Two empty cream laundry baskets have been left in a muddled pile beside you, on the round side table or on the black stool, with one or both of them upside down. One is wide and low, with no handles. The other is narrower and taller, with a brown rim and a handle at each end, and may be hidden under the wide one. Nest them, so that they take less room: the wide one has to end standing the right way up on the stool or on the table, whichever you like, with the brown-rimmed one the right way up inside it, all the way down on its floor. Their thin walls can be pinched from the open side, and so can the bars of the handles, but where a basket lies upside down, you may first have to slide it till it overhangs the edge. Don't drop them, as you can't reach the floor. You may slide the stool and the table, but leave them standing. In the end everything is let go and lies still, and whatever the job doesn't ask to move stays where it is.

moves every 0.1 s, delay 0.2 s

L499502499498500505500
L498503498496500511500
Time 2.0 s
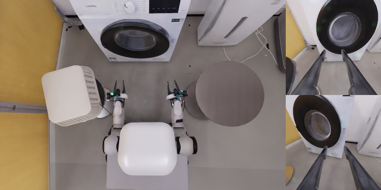C582 R533743305481502598598497519042e540738220 L449744305501504600600505498042e450737220

L496506495493500519500
L493508493490499526500
L490508491490498530500e482498493
L489508489491497532500e482497493
L487507487491495533500
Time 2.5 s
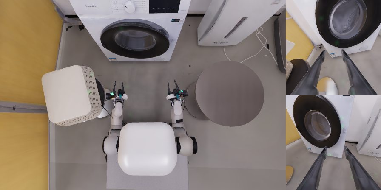C582 R533743305481502598598497519042e540738220 L447747303497516599593538497042e446737218

L486505485492494533500
L486504482493494533500
L486503480494493532500
L485502478496492532500
L485500476498491533500
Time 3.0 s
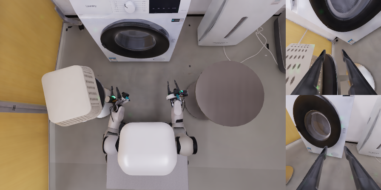C582 R533743305481502598598497519042e540738220 L439749295473521594552585496042e439735213

L485498472500491533500
L486498469501492532500
L488497465503492532500
L489495461506493532500
L492495453510494528500
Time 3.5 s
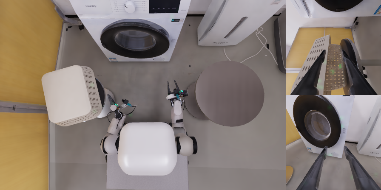C582 R533743305481502598598497519042e540738220 L430748280451495587492600501042e436733204

L494495447514495524500
L492498450513495515500
L489500456511496507500
L490500468508497503500
L492501478505497500500e510498490
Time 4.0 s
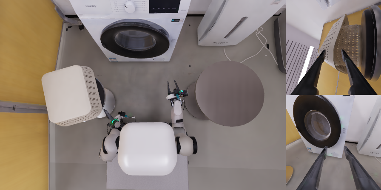C582 R533743305481502598598497519042e540738220 L426745255452455575451585519042e437730193

L496500489503499500500e509500494
L499501497
hold
hold
hold
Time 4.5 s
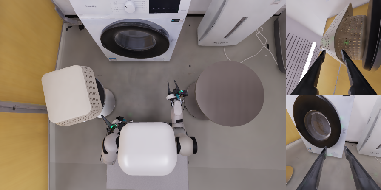C582 R533743305481502598598497519042e540738220 L423745248451449571449583524042e439729190

hold
L496494506503500504500
L492488511505501508500
L491485513506501508500
L491486513506501508500
L493487512505501507500
L494488510504501506500
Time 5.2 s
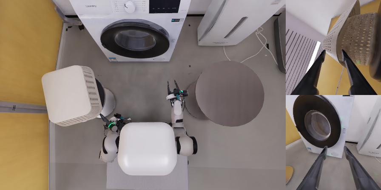C582 R533743305481502598598497519042e540738220 L421741251456441568443577529042e437729192

L495489509504501506500
L495489509504500505500
L497494505502500503500
L499498501
hold
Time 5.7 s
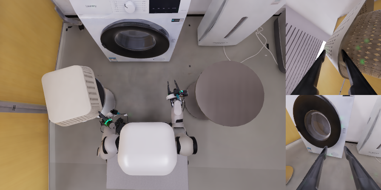C582 R533743305481502598598497519042e540738220 L417735257464431563435567536042e434730197

hold
hold
L500500500500500500460
L500500500500500500460
L500500500500500500474
L500500500500500500482
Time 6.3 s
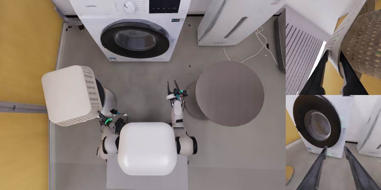C582 R533743305481502598598497519042e540738220 L417734257465431563434566536023e433730197

L500500500500500500482
L500500500500500500482
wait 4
L501496500501500503490
L501492499503500506490
L501488498504500508483
L502485498505500509484
L502483498505500510486
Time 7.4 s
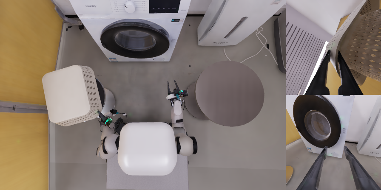C582 R533743305481502598598497519042e540738220 L418733257468428561432562538017e433730197

L502482498505500510488
L502483498504500510490
L502484499504500510492
L499480499509499500493
L496474499514498491493e498501504
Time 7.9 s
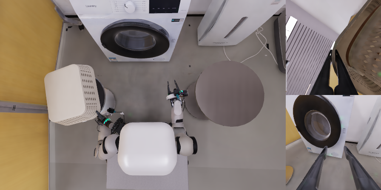C582 R533743305481502598598497519042e540738220 L419724256482418554422546543008e430728196

L494468500512498492493e496498500
L493463500508498495493
L498464496504498502493
L504466494501499508493
L505476494501500507493
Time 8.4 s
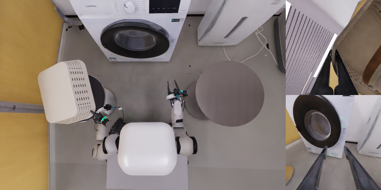C582 R533743305481502598598497519042e540738220 L416708256473412539424544547009e428727196

L505484495502500506493e504500495
L503492498501500503493e506503497
L501497498
hold
hold
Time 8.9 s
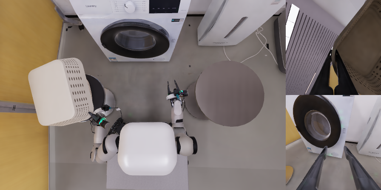C582 R533743305481502598598497519042e540738220 L418699254481409537420537547009e427724193

hold
R500500500500499497500 L501492504501502501493
R500500499501498495500 L501485509502505502493
R500501499502497492500 L503476514503508503493
R500501499502496490500 L504471517503510502493
R500502498502494485500e518498501 L506464522501514498493
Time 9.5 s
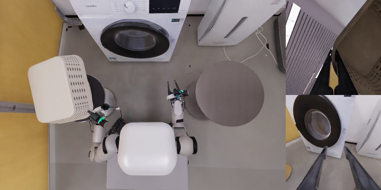C582 R533743305479502598597492521042e541738220 L418695256483409537422535552009e424723195

R500502497503493481500e521497501 L506460526499516495493
R500502497504493480500 L508462526497516494493
R500502497505492481500 L509465526495516492493
R500503497504491481500 L512467525493515491493
R500503497504491481500 L514468523492513492493
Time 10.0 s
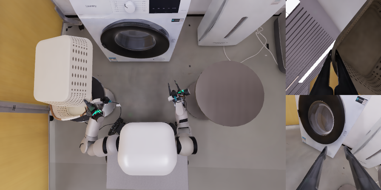C582 R533744304469504595587462530042e549736220 L421677270485412545442545568009e414717207

R500503496505491480500 L516469520490512492493
R500503496504490479500 L517470517488511492493
R501503495505489479500 L520472513487510494493
R501503495506487478500 L523474509486510496493
R501504494506486476500 L527480508486512497493
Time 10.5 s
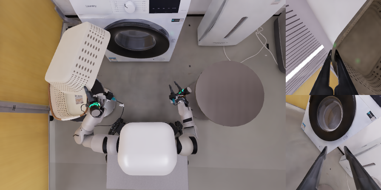C582 R533746301455511589560430539042e558733221 L428662282483428567467569565009e409710221

R502504493506486476500 L530485508486514498493
R502504492506485477500 L533495514484517496493
R502503492507483477500 L536502519484518494493
R503503493506484479500 L529515530481514492493
R503503494505487482500 L522525536479510490493e513495521
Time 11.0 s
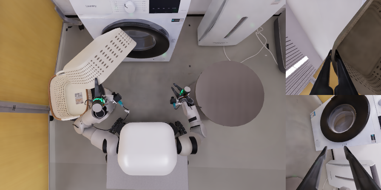C582 R534748298440525576513409540042e567728223 L444657289500455589488589545009e412704236

R503503494505488485500 L515533538478505489493e510495516
R502502494505488486500 L509534537479501490493
R503502494504488486500 L508538536478498490493
R503502494503488487500 L507540534478496490493
R504502494504488487500 L506543531477495489493e515498514
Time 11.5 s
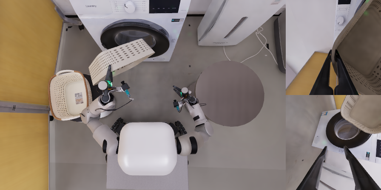C582 R536750294433539563475408529042e572722226 L453673308506493600509599506009e420704247

R504502493504487487500 L505544529476493489493e515495513
R504503493503487488500 L503542524476492489493
R504503494503487488500 L504540520476493487493
R504503494503488488500 L504538516476493487493
R504503495503488489500 L504535511476493486493
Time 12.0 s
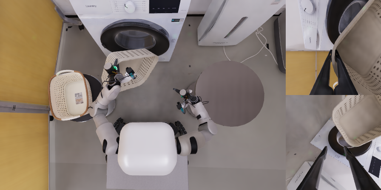C582 R537751290430552549448416514042e576718228 L455697323497538592532588465008e430705255

R504504495502488490500 L504534505476493486494
R505505496502489490500 L503533502476493486494e512490508
R505506498502490491500 L504533497476493486494e510490507
R505507499501491491500 L503533492476493487494
R503511501501492492500 L506533488477494488494
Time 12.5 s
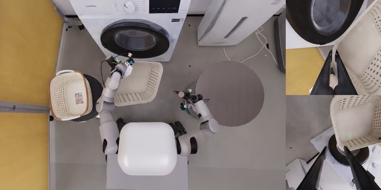C582 R540753288432564536431428497042e577715231 L457718327501576565557552437008e440703260

R501513504502493493500 L507530486478495489494
R499514506501495495500 L508522488484497491494
R497513507501497497500 L507514491490498493494
R497507504 L504507495495500496494
R499502501 L502502498
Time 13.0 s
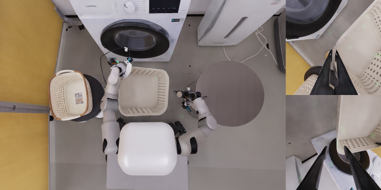C582 R541760289436571530423437487042e574716235 L459733321513593533570515430008e445702261

hold
hold
hold
R493504495499499501500
R487507491497499502500
R478516490496501502500
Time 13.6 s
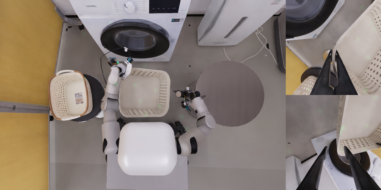C582 R540761290436571529423437486042e572717236 L460734320514594531570512430008e446702261

R471523492497502501500
R476523498499503500500
R484519505500505498500
R489514506500504498500
R490510505501502498500
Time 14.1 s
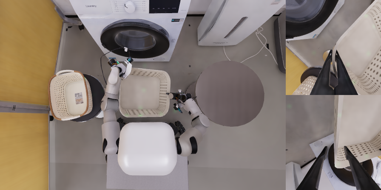C582 R529770287437572529424436491042e567722236 L460734320515594531570512430008e446702261

R495506502
R499501500
hold
hold
R500500500500500500460
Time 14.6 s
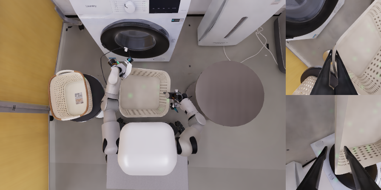C582 R526774289439573532422438493042e563725238 L460734320515594531570512430008e446702261

R500500500500500500460
R500500500500500500475
R500500500500500501495
hold
hold
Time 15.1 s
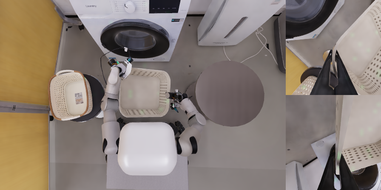C582 R526774289439573532422438493005e563724238 L460734320515594531570512430008e446702261

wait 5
L500499500500500500535
L499498500500500500535
L498498500500500501524
L498497500500500501506
L498492499501501500500
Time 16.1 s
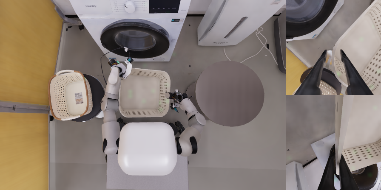C582 R526774289439573532422438493005e563724238 L460734320515594530570511430037e445702261

R500499501 L497487498502501500500
R510495503499501498497 L489474498507504503500e477493496
R520491505499502497497 L484461498512507506500e468487494
R533477510499503497497 L474471496511506510500
R541464513498503498497 L470485493508504510500
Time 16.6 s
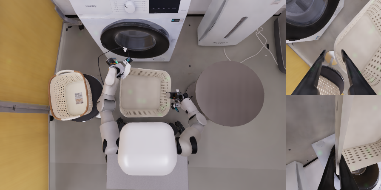C582 R529773289441574531421439494005e565723238 L458724319515592536565518427040e440701260

R545458513499505497497 L472496490504501509500
R545458509499506497497 L477500489502501507500
R545458506499507497497 L478501488500499504500e477492487
R544457504500508497497 L478501486498497503500e477488486
R544456501500509498497 L475499486498494502500
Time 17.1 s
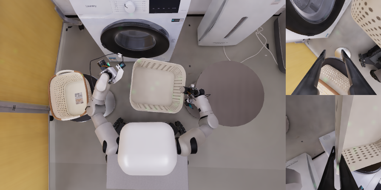C582 R550754293447578532418443503005e576712236 L446718314505589545557534426040e427699255

R544456499500510498497 L476499485498492500500
R544457495500512498497 L474500484497489498500
R545459492499514499497 L472499483497486497500
R550471484495517498497 L470498483497482496500e481487481
R554483477492520496497 L470498482498479495500e482485480
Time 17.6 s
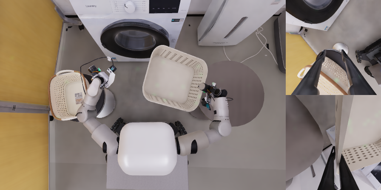C582 R571734293455580539418446517005e583700232 L435718307501591542565531431040e418696248

R555492472490522495497 L467497482499475496500
R553495470491523496497 L467499481498473496500
R551497469492523496497 L467499480498470496500
R550498469492524495497 L466498479498468495500
R546503469493524495497 L468500477498469495500
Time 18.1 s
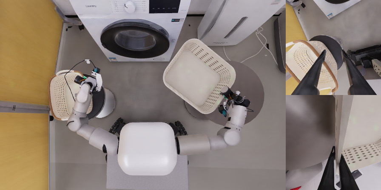C582 R601725279477589540429456556005e587690223 L418717297491593536593521469040e409691238

R544508469493523494497 L470502476498469496500e492488480
R534513474494518495497 L480504480497479497500e495489486
R524516480496514496497 L487502486497488499500
R513516488497508498497 L494502492498494499500
R506515493498504499497 L497502496499497500500
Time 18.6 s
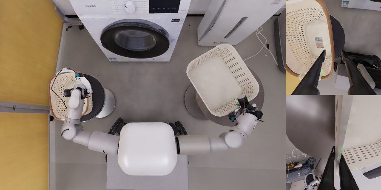C582 R623729264500594534453470583005e588688221 L404718286484595525598513516040e406687229

R502515497498502500497 L498502497
R500514498 L498501498
R499507500 L498500499
L498500499
L498500499
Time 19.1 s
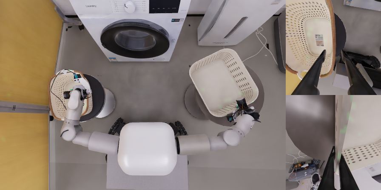C582 R625737261503595531458473586005e587692222 L404718284483596524597512519040e405687228

L498500499
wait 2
R500500500500500500538 L498510502
R500500500500500500538 L498520505501501500500
R501500499500500500527 L497527507501501501500
R500500499500500500508 L496530507
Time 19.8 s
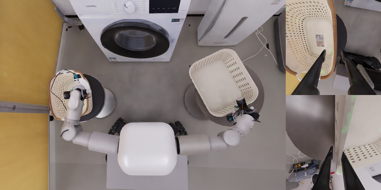C582 R625737261503595532458472586024e587692222 L403721285482595524597513520040e405687228

L496524505500499501500
L497517504
L499509502
L501503500
hold
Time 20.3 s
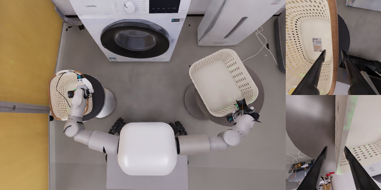C582 R625737261503595532458472586041e587691222 L401732288481595525597514521040e406691231

hold
L500500501501501500460
L500500501501501500460
L500500500500500500475
L500500500500500500494
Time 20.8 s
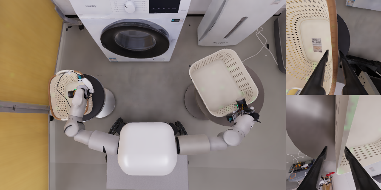C582 R625737261503595531458473586041e587691222 L401733288481595526597514520016e406691231

L500500500500500500494
L500500500500500500494
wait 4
R500493498498499500500 L507496504500503500494
R500487497497499501500 L514493507501506500494
R503472494497499498500 L528486514502513500494
R505459491496499496500 L537481518502517501494
R491462509503493498500 L540480519503518502494
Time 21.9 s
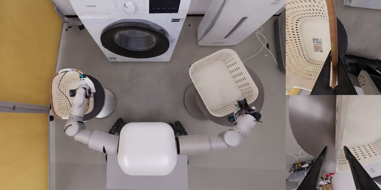C582 R625732260502596528457475587041e587690222 L405731290482595527598514514007e407691232

R477469531512487502500 L540482516503518503494
R467484538511483504500 L540488513502518503494
R460495541510482505500 L539494511501517503494
R456503538507481505500 L542498510501518503494
R454505535506481504500 L545500509502519503494
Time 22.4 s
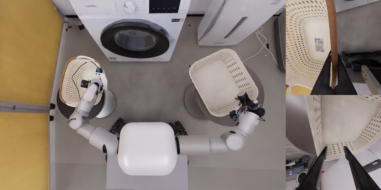C582 R615718271494592538441466573041e587685221 L426724297489594533597518482007e412692241

R452506531504481502500 L551503507503521504494e516496520
R451506528502480499500 L555504505503522504494e520494522
R453504522501481498500 L556506502502522505494
R455501518502482497500 L556509498502522505494
R457498515503482495500 L556511493502523505494
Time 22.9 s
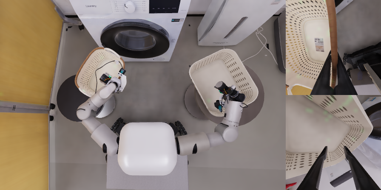C582 R592721287478589540422459548041e586693228 L449726300495592538584524452007e419692250

R457496512503482494500 L556511490502523506494
R458493510505483494500e496496512 L555511487503523506494
R459491509506483494500e495494512 L554511484504523506494e534495514
R460489509507484494500 L553510480504524507494e536493512
R459490510509485494500 L551507478505525507494
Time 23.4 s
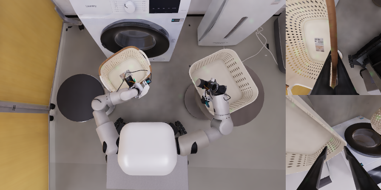C582 R567719295473589537407466515041e583695236 L482733295504591542550535421007e437695260

R462493512509487496500 L545506476505523506494
R464496514509489497500 L541504475505521505494
R472501513507493498500 L528502481503516503494
R481504511505496500500e493499510 L517500488502510501494e515491501
R491503506e497496504 L508499496501504500494e508491501
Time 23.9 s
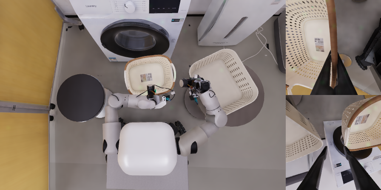C582 R547716301471585544404474488041e578696243 L506737282512588545511544411007e454694264

R498500502 L503498500
hold
hold
hold
hold
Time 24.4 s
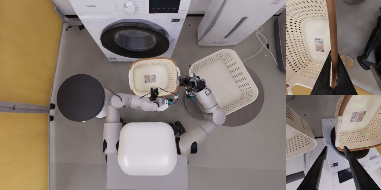C582 R544717303470584546405474485041e576696246 L509737280514588545505545411007e457692264

R497507502498500500500
R494514503496500500500
R491524507496501499500
R489531512496502499500
R490527510496501499500
R493521508498501498500
R496516507
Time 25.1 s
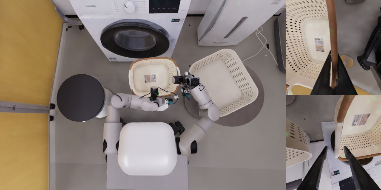C582 R540727307471587541404474488041e572700250 L509737280514588545505545411007e457692264

R497513505
R498507503
R499502501
hold
hold
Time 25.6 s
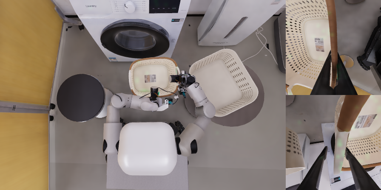C582 R537733310473587540404475489041e568702252 L509737280514588545505545411007e457692264

R501500500501500500460
R501500500501501500460
R500501500500501500475
R500500500500500500491
R500500500500500500491
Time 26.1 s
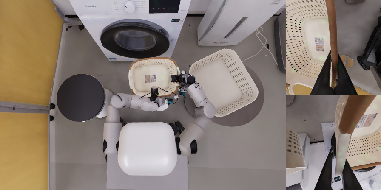C582 R538733310473587541404475490010e568702252 L509737280514588545505545411007e457692264

R500500500500500500492
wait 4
L500499499500500500535
L500498499500500500535
L499498499500500500525
L499498498500500500506
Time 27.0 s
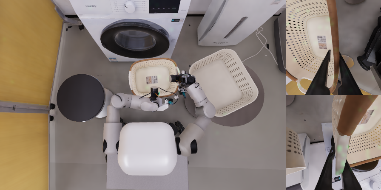C582 R538733310473587541404475490010e568702252 L509736280515588545505545411025e457691264

L497493496500500500500e498488501
L496489494499501500500e497484501
R508492504502504500492 L492477487500505499500
R516484509504508500492 L490466478501508497500
R525468509505513505492 L478473481501505499500
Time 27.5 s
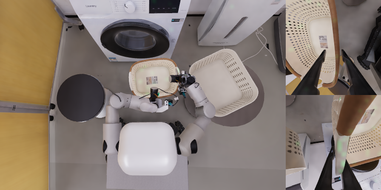C582 R538733310474587541404475491010e568702252 L508731277517588545503545411040e455687264

R532455507505517509492 L467486486499502502500
R532448500505514513492 L462492493499498503500e469480492
R529447493504509516492 L462494498499495503500e470479489
R531449489505508514492 L465495501500494504500
R534451487507508513492 L470497501500494504500
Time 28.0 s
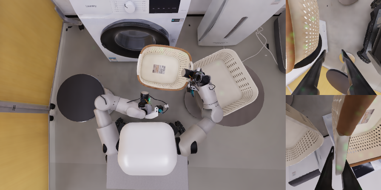C582 R552713312471580553409460510010e574695248 L494721270520588544498545411040e442678262

R541462484506510510492 L476498501499494504500
R549471482504512506492 L480499501499494503500
R553483479500515503492 L485500501500495503500e494489493
R555491477499517501492 L489500501499496503500e498487494
R555500474496518500492 L494500501
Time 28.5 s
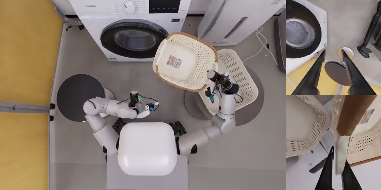C582 R571694304467569564420444520010e582689239 L482719271512588546504546411040e432674257

R554505472494518500492 L497501501
R551512471491518499492 L497501500
R549518469489519499492 L497501500
R545526467486518498492 L498502500e502493498
R541531466483517498492 L498502499e503492498
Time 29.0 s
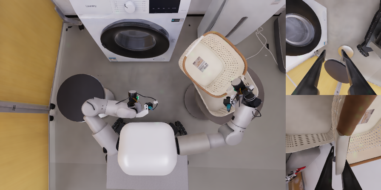C582 R602695289491576564433448553010e586685227 L480719271508588546506546411040e431671256

R537535466482515499492 L498500500
R533537466482514499492
R521536477485510499492
R510534488488505499492
R503526496492501500492
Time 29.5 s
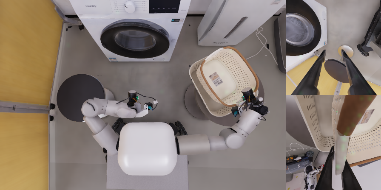C582 R621712272508592539451470582010e587685223 L479719271508589546506545411040e432669255

R501519498495500500492
R501516500497500500492
R500515500497500500492
R500508500 Le503495499
R500504499 Le503495499
